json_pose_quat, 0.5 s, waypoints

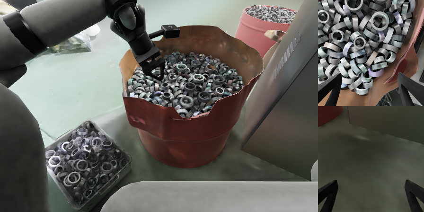R 194 -473 83, 92 -13 -37, -12 -99 5, 89. L 497 69 563, 15 -38 -91, -93 -36 0, 74. Base. Camera 64 59 851, 69 0 -72, 0 -100 0
{"right": {"position": [0.194, -0.473, 0.083], "rotation": [0.057, 0.828, -0.036, 0.557], "gripper": 0.089}, "left": {"position": [0.497, 0.069, 0.563], "rotation": [0.116, 0.806, -0.554, 0.171], "gripper": 0.074}, "base": [0.000, 0.000, 0.000]}

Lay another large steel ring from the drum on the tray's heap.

{"left": {"position": [0.511, -0.037, 0.439], "rotation": [0.142, 0.758, -0.611, 0.181], "gripper": 0.076}, "base": [0.000, 0.000, 0.001]}
